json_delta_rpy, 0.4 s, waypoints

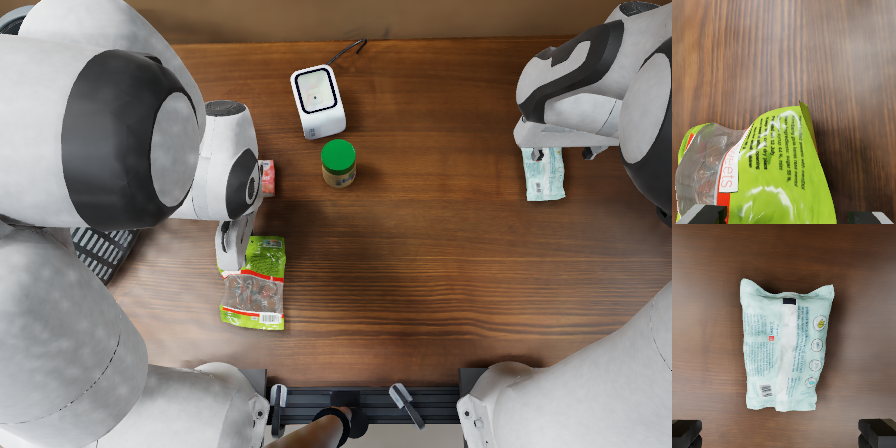R 427 -365 112, -22 1 -98, 2 -100 -1, 78. L 278 212 51, -47 3 -88, 88 -5 -47, 58. Camera 26 26 902, 32 2 -95, 0 -100 -2

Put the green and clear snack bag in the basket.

{"right": {"position": {"x": -5.2, "y": 1.2, "z": 13.8}, "rotation": {"roll": -0.8, "pitch": 0.7, "yaw": 0.2}}, "left": {"position": {"x": -7.2, "y": 0.1, "z": -11.2}, "rotation": {"roll": -0.3, "pitch": 0.0, "yaw": 0.3}, "grip": 0.76}}
